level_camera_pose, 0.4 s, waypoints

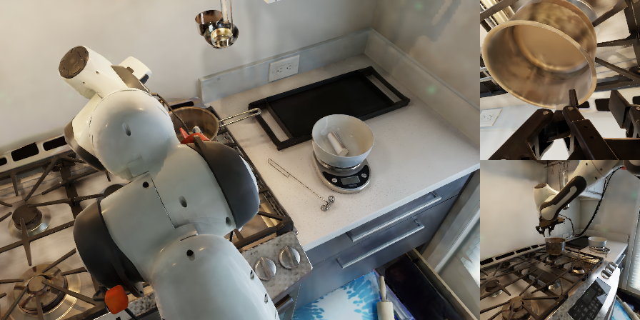R -230 744 811, 23 85 47, -97 24 4, 40. Camera 955, 0 74 67, 100 0 0
R443686453523585547403524504040

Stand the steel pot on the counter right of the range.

R441687456525584548403525505040
